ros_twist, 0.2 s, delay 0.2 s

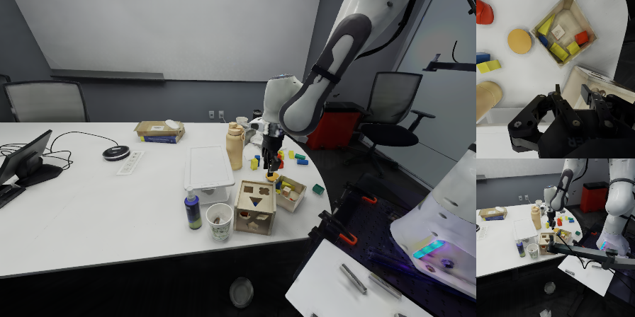R 462 44 172, -2 -2 -100, -84 54 1, 45. Camera 162 524 598, 58 -59 -56, -69 -72 4

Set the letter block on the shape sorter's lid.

twist: {linear: {x: -0.037, y: -0.134, z: -0.139}, angular: {x: 0.01, y: -0.01, z: 0.97}}
gripper: {position: 0.044}
